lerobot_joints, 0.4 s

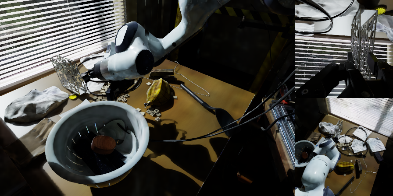R joints -7 53 1 -76 -125 160 130, 867 -92 133, 81 -35 -46, 37 93 -5, 31. Camera 479 465 545, 17 -74 -65, -97 -24 2
{"j1.pos": -7.1, "j2.pos": 52.7, "j3.pos": 1.4, "j4.pos": -76.5, "j5.pos": -124.8, "j6.pos": 160.4, "j7.pos": 130.5, "grip.pos": 35}

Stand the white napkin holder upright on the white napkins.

{"j1.pos": -7.3, "j2.pos": 41.5, "j3.pos": 1.2, "j4.pos": -89.6, "j5.pos": -128.2, "j6.pos": 159.2, "j7.pos": 134.5, "grip.pos": 93}
